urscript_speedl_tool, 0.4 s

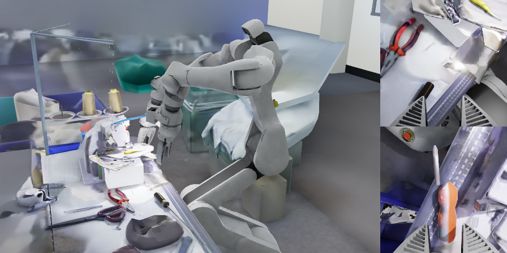R -242 821 1974, -31 95 4, -64 -18 -74, 46. L -108 683 1508, -17 95 26, 44 -17 88, 49. Base. Camera 871, 0 34 94, 100 0 0

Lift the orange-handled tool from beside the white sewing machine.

speedl(in_tool([0.002, 0.001, 0.052, 0.01, 0.00, -0.02]), a=5) # right
rq_move(157) # right
speedl(in_tool([0.000, 0.000, 0.000, 0.00, 0.00, 0.00]), a=5) # left
rq_move(149) # left
set_base([0.000, 0.000, 0.000])
